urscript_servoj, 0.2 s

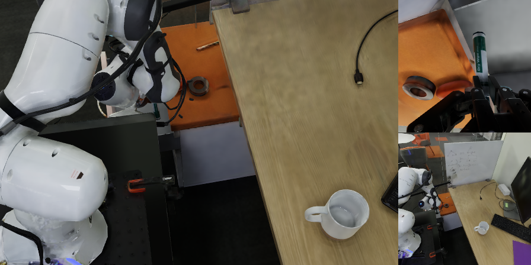R joints 65 73 4 -99 -153 156 144, 492 -195 -173, 39 -32 -86, 34 92 -19, 16. Camera -329 -210 1121, 47 -7 -88, -16 -99 0
servoj([1.1270, 1.2749, 0.0664, -1.7323, -2.6772, 2.7167, 2.5076])
rq_move(208)

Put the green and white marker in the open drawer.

servoj([1.1384, 1.5181, 0.0935, -1.4781, -2.7072, 2.7265, 2.4056])
rq_move(255)
